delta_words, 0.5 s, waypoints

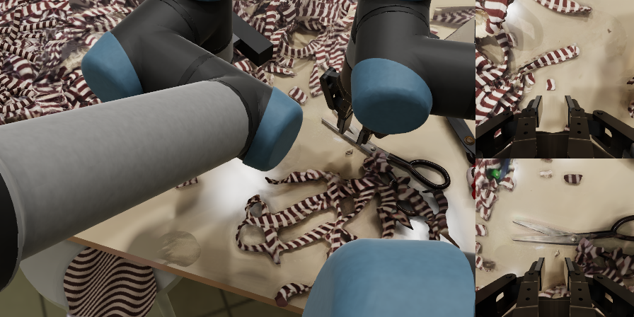R 171 705 486, 0 100 1, 78 0 -63, 24. L -42 709 491, 0 100 0, 66 0 -75, 28. Camera 768, 0 85 52, 100 0 0

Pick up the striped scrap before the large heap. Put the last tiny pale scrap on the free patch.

R down 42 near 1 tipaway 0 open 1 L down 38 away 1 tipaway 0 open 1
